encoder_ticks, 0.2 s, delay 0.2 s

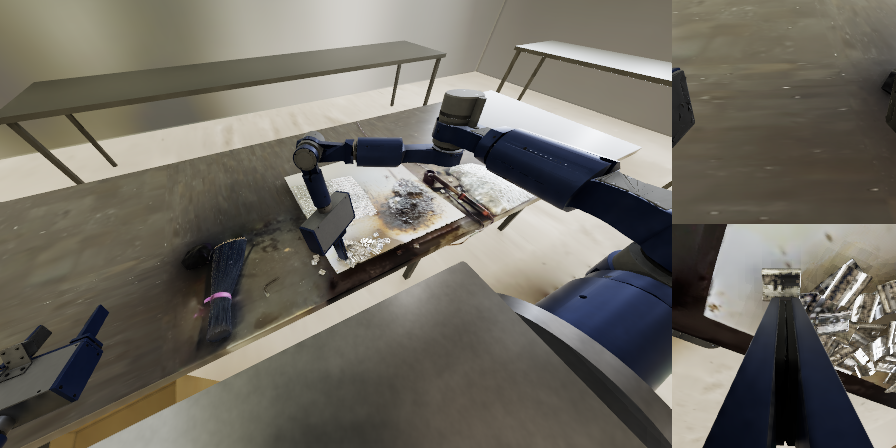R joints -8 85 1 -63 91 104 28, 407 -188 58, -27 -17 -95, 52 -85 1, 0. L joints -71 -12 166 -153 76 83 -104, 450 398 135, 93 0 -36, -1 -100 -1, 86. Torso joints 557. Base. Head -25 50. Camera 114 -28 594, 58 -28 -76, -42 -91 0
1961,3015,2061,1327,3085,3226,2366,0,1244,1910,3932,311,2910,2992,869,86,557,0,0,2048,1764,2616

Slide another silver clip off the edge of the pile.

1953,3027,2060,1349,3087,3233,2357,0,1244,1910,3932,311,2910,2992,869,86,557,0,0,2048,1764,2616
